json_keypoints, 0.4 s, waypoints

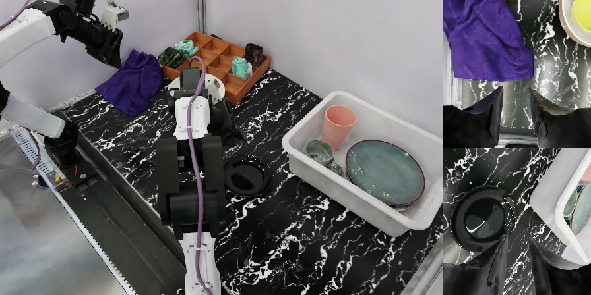R 334 -59 157, 71 -3 -71, 60 -51 62, 26. L 257 387 201, 66 7 -75, 10 -99 0, 30. Camera -109 -472 823, 45 48 -76, 73 -68 0
{"right": {"points": [249.1, -55.4, 242.0, 320.3, -46.9, 143.1, 347.7, -70.5, 171.4]}, "left": {"points": [177.8, 379.2, 290.7, 259.4, 362.3, 200.8, 254.2, 412.3, 200.7]}}

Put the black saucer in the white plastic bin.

{"right": {"points": [161.4, 7.5, 170.8, 245.4, -4.4, 83.0, 267.2, -23.6, 118.3]}, "left": {"points": [177.8, 379.1, 290.7, 259.5, 362.4, 200.9, 254.3, 412.0, 200.8]}}
